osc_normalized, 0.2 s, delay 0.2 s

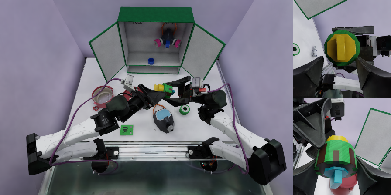R 210 -45 346, 10 95 29, 95 -18 25, 62. L 190 -19 347, 68 -73 1, -31 -28 91, 61. Camera -107 37 850, 49 0 -87, -1 -100 0

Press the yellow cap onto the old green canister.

[0.006, -0.001, 0.000, 0.000, 0.000, 0.000, 0.50, 0.002, -0.010, -0.005, -0.092, -0.073, 0.281, -0.53]
